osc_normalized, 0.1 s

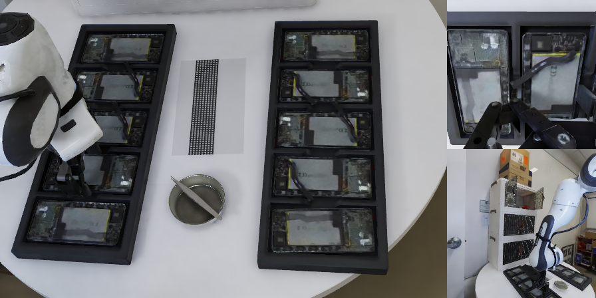R 490 149 23, -1 0 -100, 100 -3 -1, 71. Camera 0 -207 864, 53 14 -83, 8 -99 -12

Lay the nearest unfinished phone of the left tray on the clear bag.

[0.010, -0.015, 0.072, 0.000, -0.005, 0.026, -0.10]
